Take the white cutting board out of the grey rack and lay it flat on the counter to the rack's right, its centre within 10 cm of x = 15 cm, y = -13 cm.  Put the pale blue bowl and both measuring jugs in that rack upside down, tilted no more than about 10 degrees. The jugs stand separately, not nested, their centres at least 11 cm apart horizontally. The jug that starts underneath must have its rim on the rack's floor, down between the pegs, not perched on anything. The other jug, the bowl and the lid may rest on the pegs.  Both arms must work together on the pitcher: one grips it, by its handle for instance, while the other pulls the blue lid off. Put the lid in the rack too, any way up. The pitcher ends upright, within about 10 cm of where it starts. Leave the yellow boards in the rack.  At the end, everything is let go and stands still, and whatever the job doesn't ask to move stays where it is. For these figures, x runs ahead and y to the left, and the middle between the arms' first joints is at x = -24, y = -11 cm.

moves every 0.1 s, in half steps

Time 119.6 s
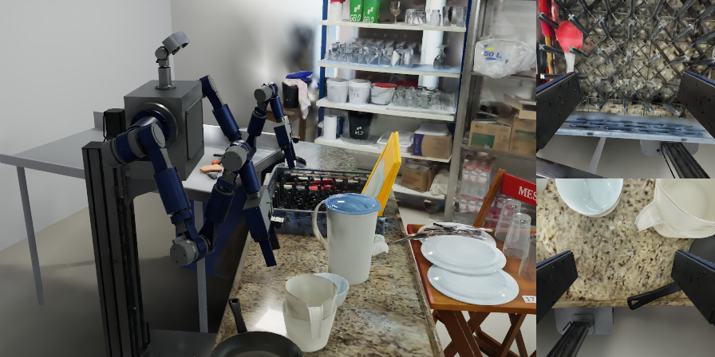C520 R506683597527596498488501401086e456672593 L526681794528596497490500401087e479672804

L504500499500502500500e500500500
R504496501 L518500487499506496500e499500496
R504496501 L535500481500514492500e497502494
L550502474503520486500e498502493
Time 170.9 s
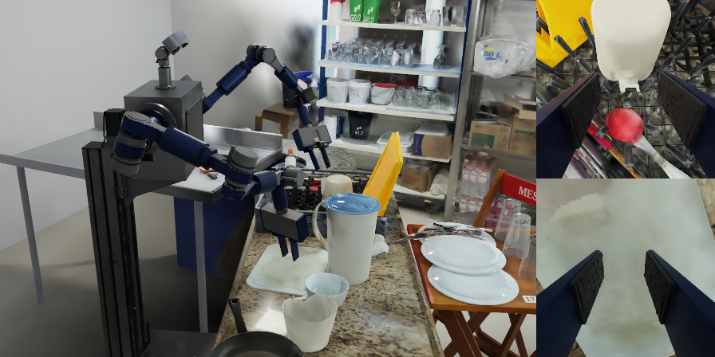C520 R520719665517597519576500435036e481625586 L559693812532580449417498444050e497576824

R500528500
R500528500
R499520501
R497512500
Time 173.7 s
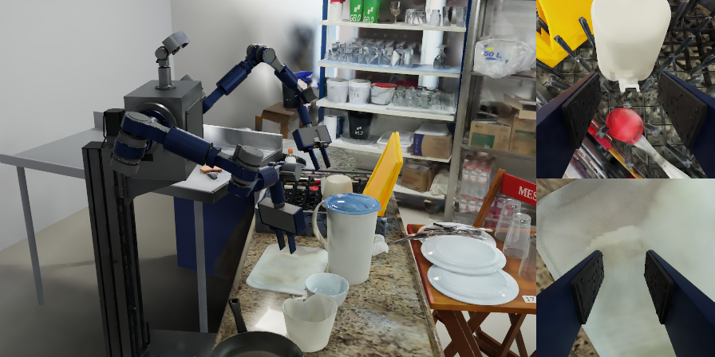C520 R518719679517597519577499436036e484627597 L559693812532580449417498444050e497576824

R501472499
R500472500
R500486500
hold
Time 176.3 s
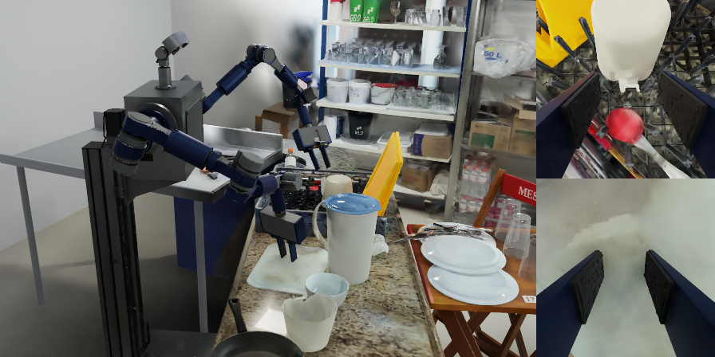C520 R519726678517597519576499435036e483631598 L559693812532580449417498444050e497576824

hold
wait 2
R500502503
R500504506
R500502514
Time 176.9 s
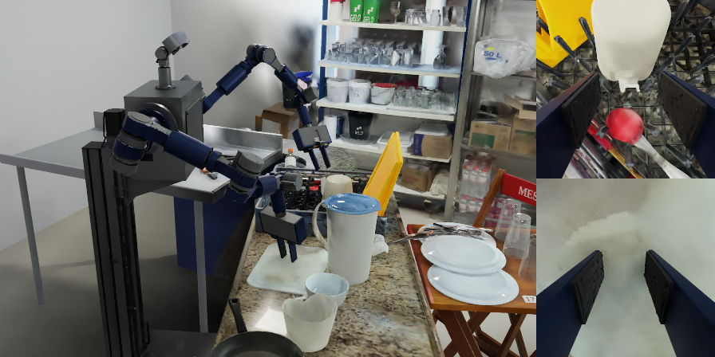C520 R519726678517597519576499435036e483631598 L559693812532580449417498444050e497576824

R499500521
R500500500
R500500500500500500500
R490498507
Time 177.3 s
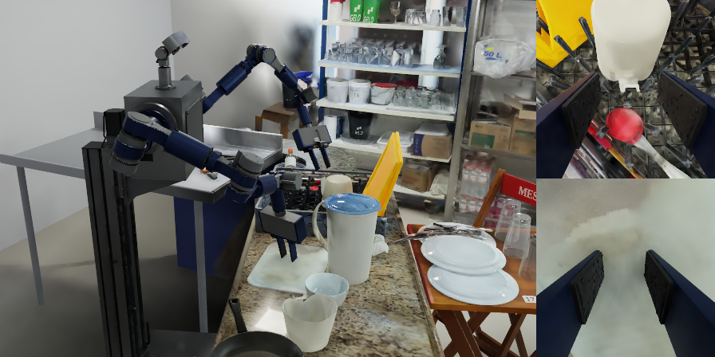C520 R519726679517597520577499436036e483631598 L559693812532580449417498444050e497576824

R496500496
hold
hold
hold
R501502501
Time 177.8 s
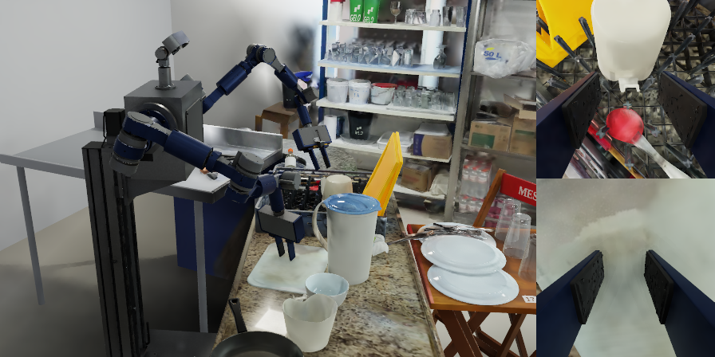C520 R518726679517597520577500437036e483631598 L559693812532580449417498444050e497576824

R501506504
R500504514
R500500520
R500500514
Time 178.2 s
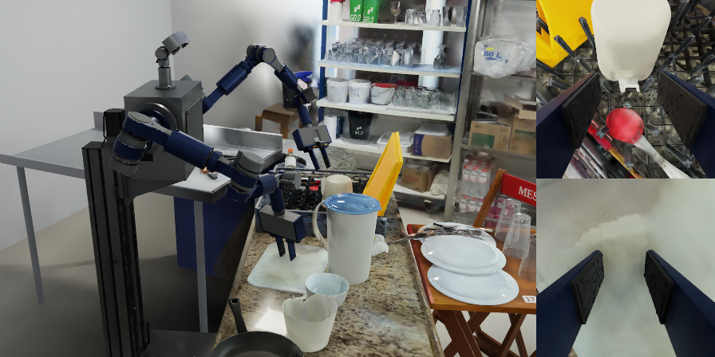C520 R518726681517597520577499437036e484632600 L559693812532580449417498444050e497576824

R500500511
R499500516
R499500516
R500500514
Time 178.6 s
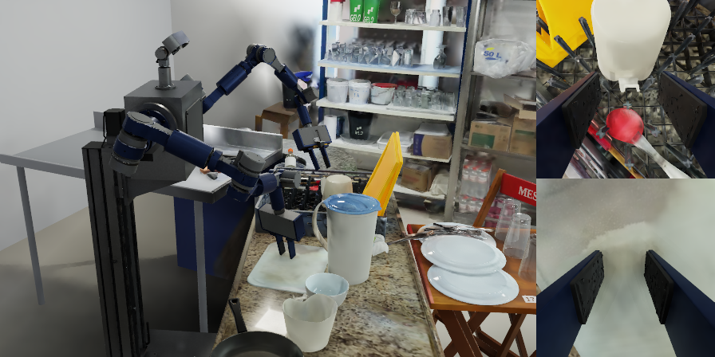C520 R518726684517597519577499437036e484632603 L559693812532580449417498444050e497576824

R502502513
R500502511
R499500510
R499500510
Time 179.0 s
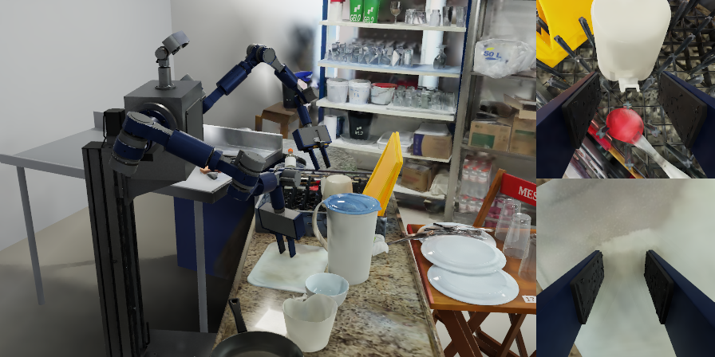C520 R518726686517597520577499437036e484632605 L559693812532580449417498444050e497576824

R502500510
R500500508
R500500508
R502500507
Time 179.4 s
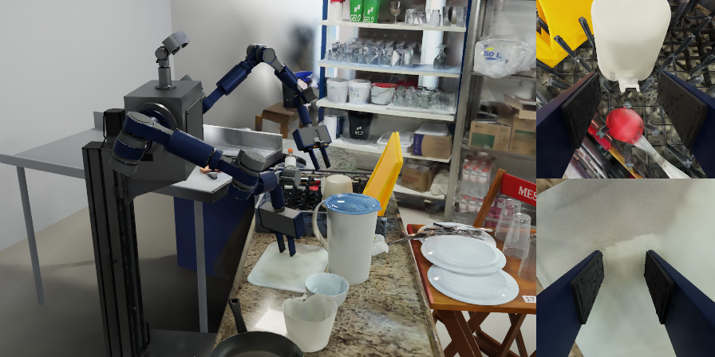C520 R518726688517597520577499437036e484632606 L559693812532580449417498444050e497576824

R500500506
R499500504
R500500506
R500502506
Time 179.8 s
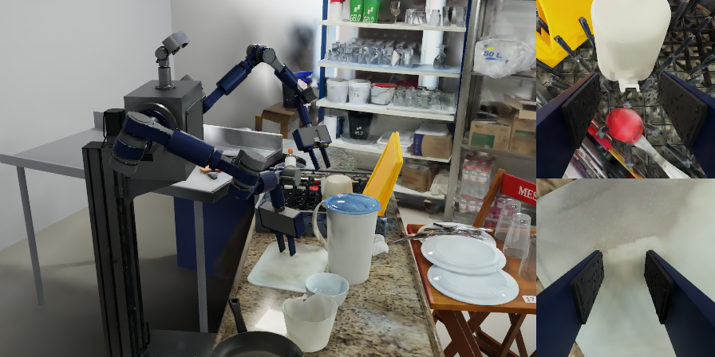C520 R519726689517597520577499437036e484633607 L559693812532580449417498444050e497576824

R500500506
R500500506
R500500506
R500500506
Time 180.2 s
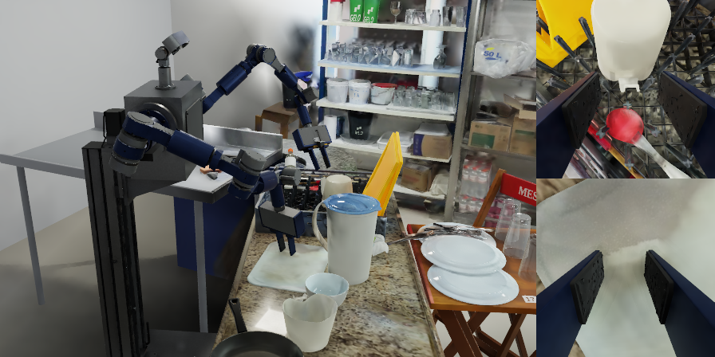C520 R519726690517597520577499437036e485633608 L559693812532580449417498444050e497576824

R500500506
R500500506
R500500506
R499502504
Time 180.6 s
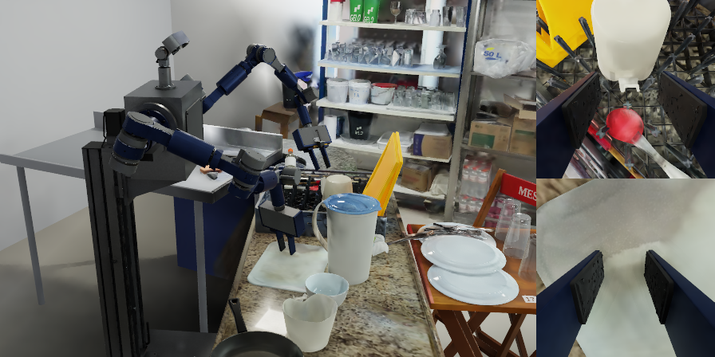C520 R519726691517597520577499437036e485633609 L559693812532580449417498444050e497576824

hold
hold
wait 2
R499500507
R497502514
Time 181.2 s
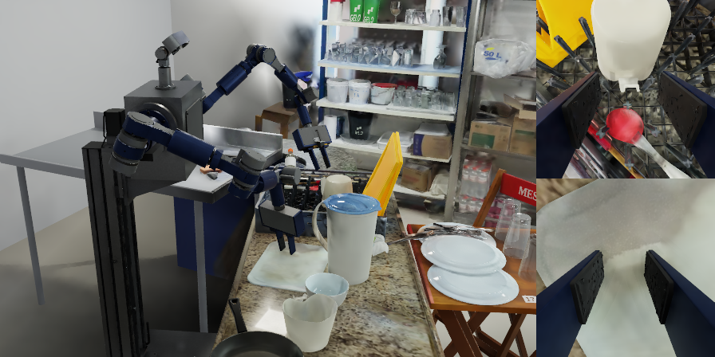C520 R519726692517597520577499436036e485633610 L559693812532580449417498444050e497576824

R495502517
R492500520
R492502520
R493502521
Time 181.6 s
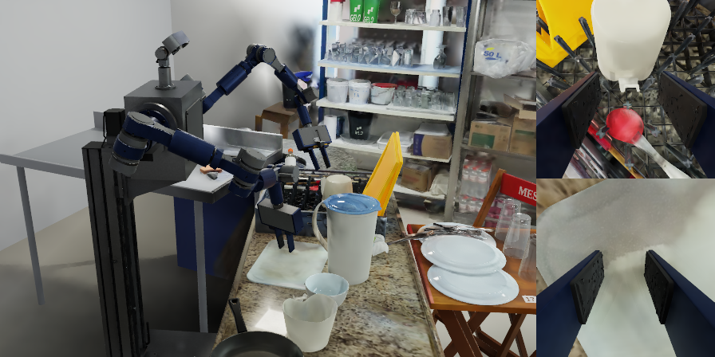C520 R518726696517596520577499436036e485633614 L559693812532580449417498444050e497576824

R493502521
R492500520
R495492511
R497482506
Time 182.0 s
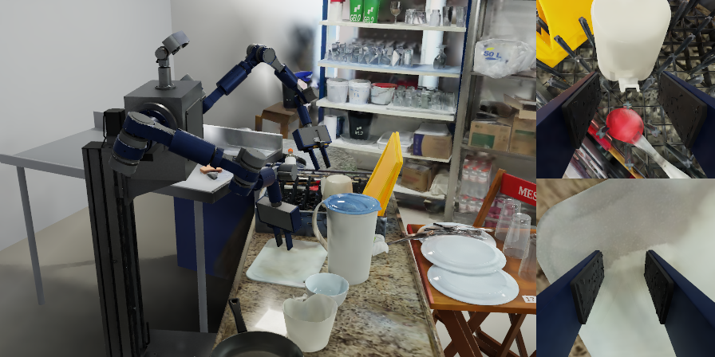C520 R516726699517597519577499436036e484633617 L559693812532580449417498444050e497576824

R501474501
R500472500
R500472500
R500472500
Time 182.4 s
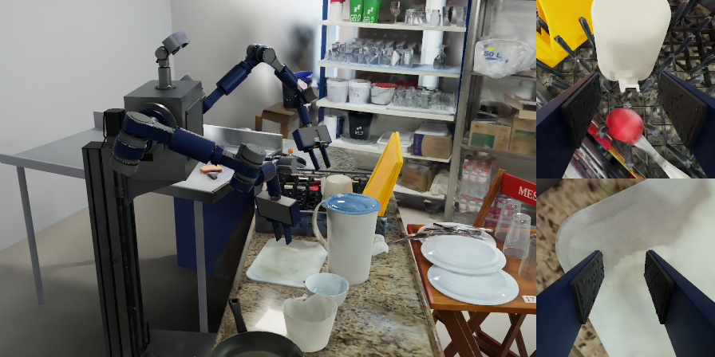C520 R515720700517597520577500437036e485630617 L559693812532580449417498444050e497576824

R501474499
R501474499
R501472499
R501474499
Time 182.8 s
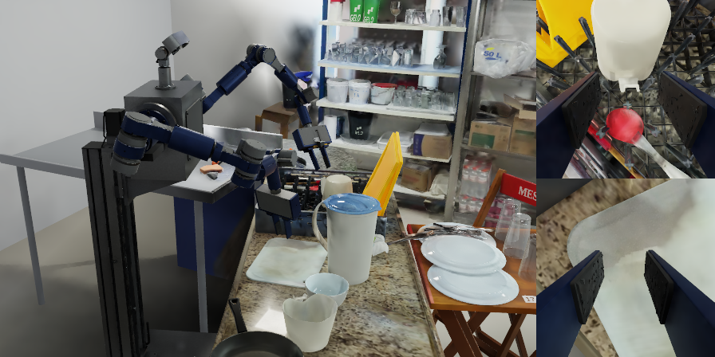C520 R516715700517597520577500437036e486627616 L559693812532580449417498444050e497576824

R500486500
hold
hold
hold
R511482463497500497500e506472470
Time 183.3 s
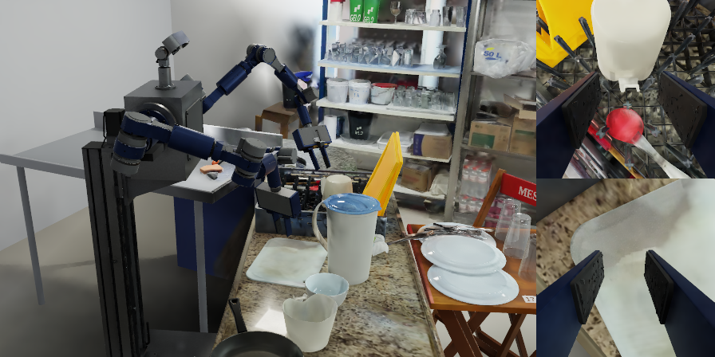C520 R516713700517597520577500437036e486627616 L559693812532580449417498444050e497576824

R519446382494504494500e508408408
R509422323491512495500e495360364
R491436350493512499500e479384391
R496470429496506499500e486448451
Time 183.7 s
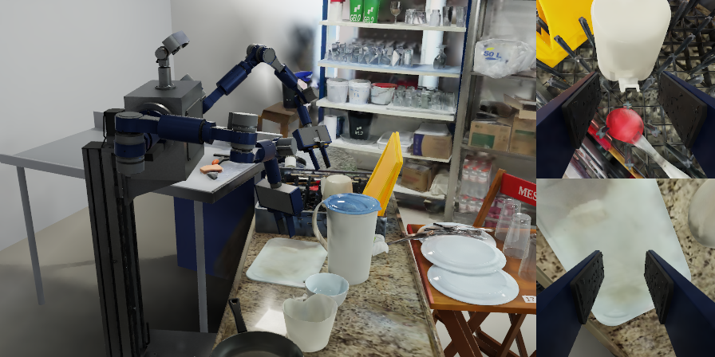C520 R517700670521597513573494432036e485604593 L559693812532580449417498444050e497576824

R501492490
hold
hold
hold
R529512444494508497500e492492476
